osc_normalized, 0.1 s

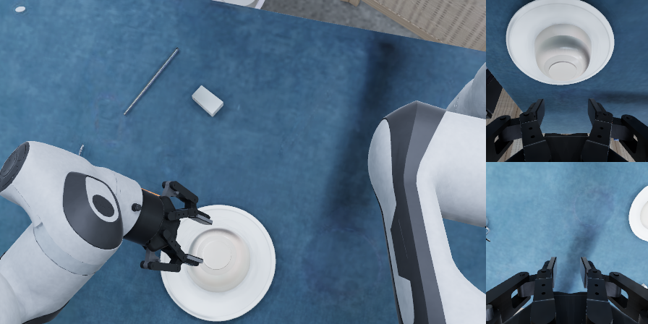R 532 -205 307, 0 0 -100, -36 93 0, 30. L 367 95 143, 5 -65 -76, 100 8 0, 54. Camera 233 -22 1090, 28 9 -96, 30 -95 0

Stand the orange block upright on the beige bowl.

[0.000, 0.000, 0.000, 0.000, 0.000, 0.000, 0.29, 0.039, 0.091, -0.009, 0.112, 0.008, -0.010, -0.28]
